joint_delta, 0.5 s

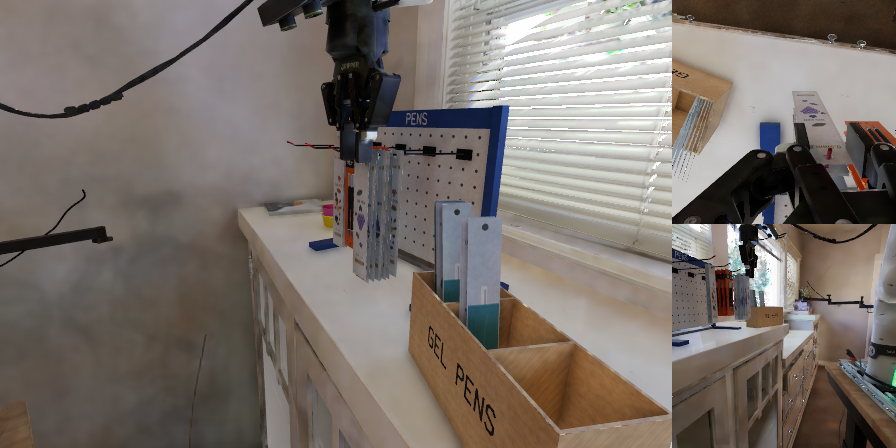R joints -28 -8 13 -109 0 101 -2, 506 -132 234, -1 -1 -100, 21 98 -1, 33. Camera 163 -463 272, 66 70 -27, 73 -68 0

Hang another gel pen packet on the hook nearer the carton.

R504572505570488503511486
